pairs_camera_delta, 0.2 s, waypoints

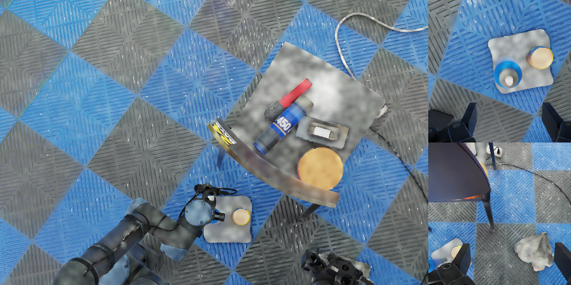R 312 314 1244, 32 -22 92, 84 52 -16, 87. L -27 257 1686, 7 16 98, 98 17 -10, 70. Camera 1617, -6 -19 -98

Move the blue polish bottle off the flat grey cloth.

L: position x=+6 y=+7 z=+18 rotation rx=-1.6 ry=-0.3 rz=-0.5 grip=+1
